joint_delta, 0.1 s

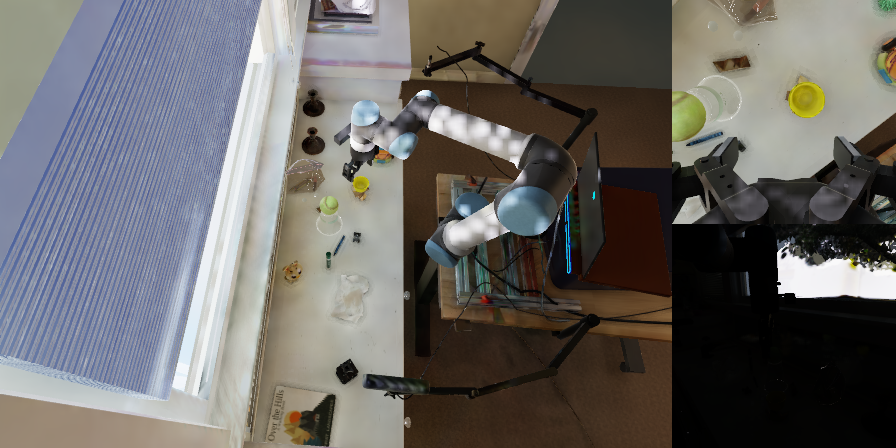R joints -213 -106 118 -101 -90 8, 378 -86 212, 0 -1 -100, -65 -76 0, 85. Camera 397 728 1404, 3 -46 -89, -100 -8 0

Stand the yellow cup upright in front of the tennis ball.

R441534572395504432500
